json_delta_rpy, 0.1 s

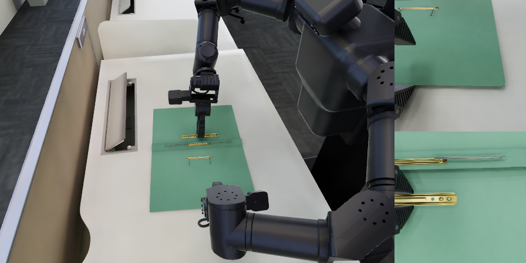R 370 -142 15, 4 0 -100, -10 -99 0, 16. L 376 172 28, -5 -65 -76, 7 76 -65, 54. Camera 530 667 833, -13 -70 -70, -98 18 0

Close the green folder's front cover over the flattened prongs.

{"right": {"grip": 0.08}, "left": {"rotation": {"roll": -0.3, "pitch": 0.0, "yaw": 0.0}}}
